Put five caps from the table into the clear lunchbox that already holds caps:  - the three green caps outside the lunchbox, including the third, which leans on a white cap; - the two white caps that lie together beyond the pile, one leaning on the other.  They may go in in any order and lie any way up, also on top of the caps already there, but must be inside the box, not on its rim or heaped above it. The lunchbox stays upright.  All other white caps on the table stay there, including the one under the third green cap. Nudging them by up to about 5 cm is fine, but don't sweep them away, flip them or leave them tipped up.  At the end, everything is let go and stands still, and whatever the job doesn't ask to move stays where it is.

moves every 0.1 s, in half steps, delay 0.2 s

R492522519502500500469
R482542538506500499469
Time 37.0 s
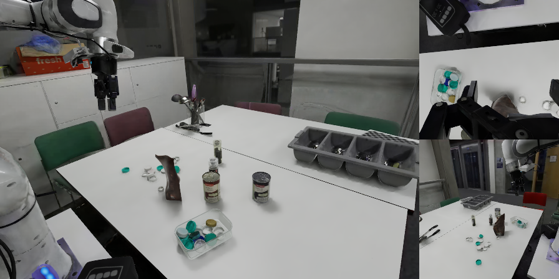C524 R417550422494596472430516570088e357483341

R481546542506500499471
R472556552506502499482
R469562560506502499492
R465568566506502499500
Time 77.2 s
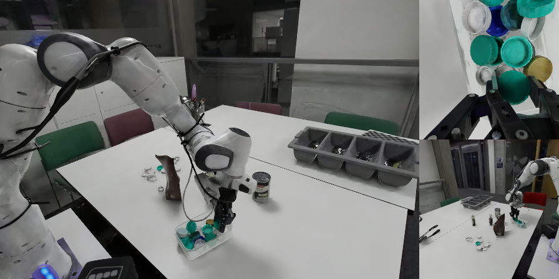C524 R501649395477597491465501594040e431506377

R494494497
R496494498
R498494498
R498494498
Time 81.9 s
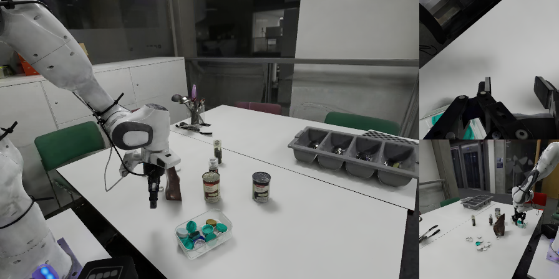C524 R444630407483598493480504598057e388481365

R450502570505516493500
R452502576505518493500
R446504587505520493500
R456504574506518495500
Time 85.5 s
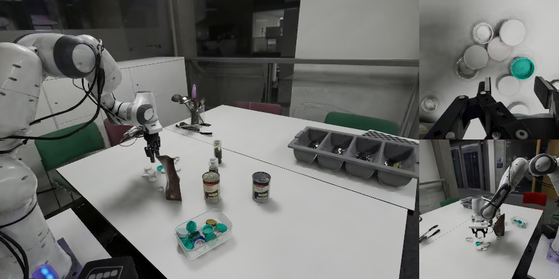C524 R425638500499600501518499598057e400504407

R505538530496506498500
R505536528498506498500
R505536530498506498500
R505536528498506498500
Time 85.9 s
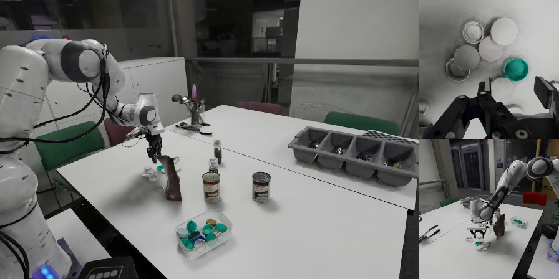C524 R426641503499600501518499598057e402507410

R505530524498506498500
R503526522498506498500
R502522518498506496500
R502518518498506496500
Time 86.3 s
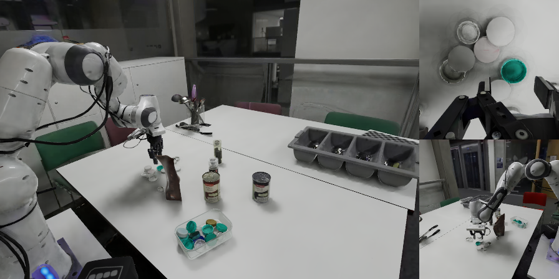C524 R427643504499600501519499598057e402509411

R500518516498506496500
R500518516498506498500
R500518514
R501514510
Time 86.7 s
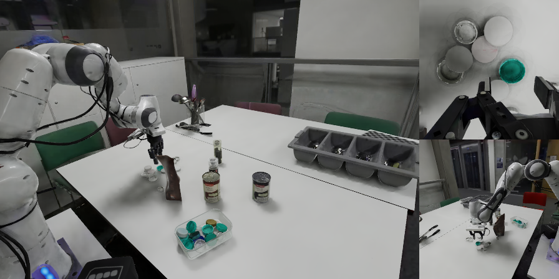C524 R427644505499600501519499598057e402510412

R502508504
hold
R500496498
R500494498
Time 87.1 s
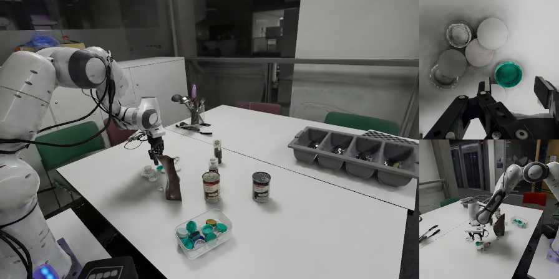C524 R427647507500600500521500598057e402512414

R498494496
R498496496
R498496496
R498496496
R498496496
R498496496
R498496496
R498504496500502500500
R498514496500504500500
R500522496500508500500
R500530498500510500500
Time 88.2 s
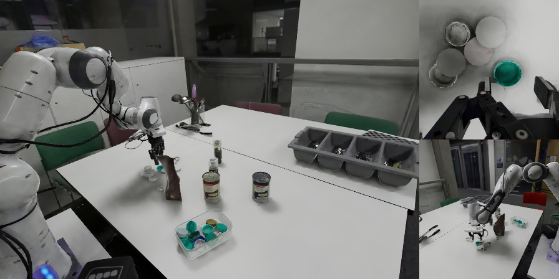C524 R427646507500600500521500598057e402512414

R500536500500510500500
R502542504502510500500
R503536506502506500500
R503534512504504500500
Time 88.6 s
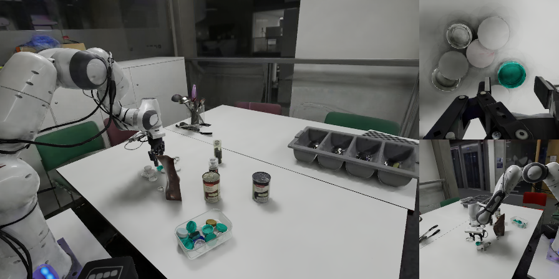C524 R427648505500600499525502597057e402513415

R504532516506504499500
R504530518506504499500
R504534518506504499500
R504534520506502499500
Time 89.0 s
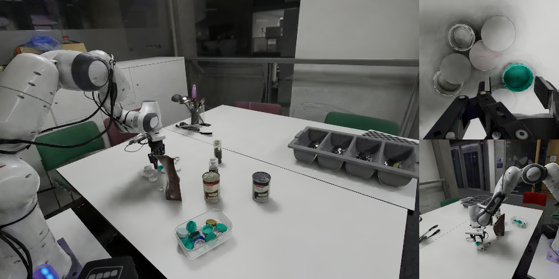C524 R427651504499600497527503596057e402514416

R505536522506502499500
R505530522506502497500
R505524522506502497500
R505520522506502497500
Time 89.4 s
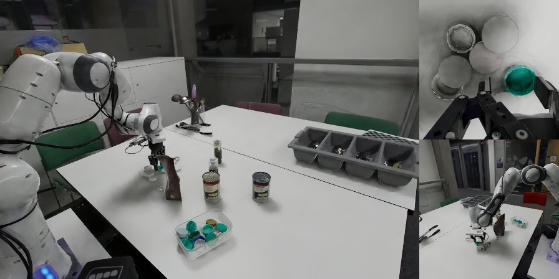C524 R427654504499600497527503596057e403516416

R504518520506502499500
R504518520506502499500
R504518520506502499500
R504518516
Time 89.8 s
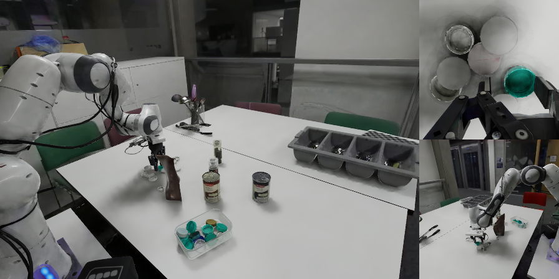C524 R427654504499600497527503596057e403516417

R501516510
R501512506
R500502504
R500494504
